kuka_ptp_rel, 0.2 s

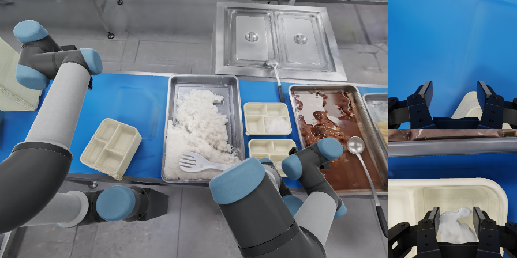R joints -241 -118 159 -131 -90 26, 211 -417 39, 0 0 -100, -100 -5 0, 39. L joints -168 -88 104 -106 -90 1, 453 540 242, 0 0 -100, 18 -98 0, 53. Camera 6 37 944, 37 1 -93, 6 -100 1

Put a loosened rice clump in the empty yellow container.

R: PTP_REL {A1 0.04, A2 0.23, A3 0.05, A4 -0.22, A5 -0.01, A6 -0.29}
R: GRIP(54.1)
L: GRIP(52.6)
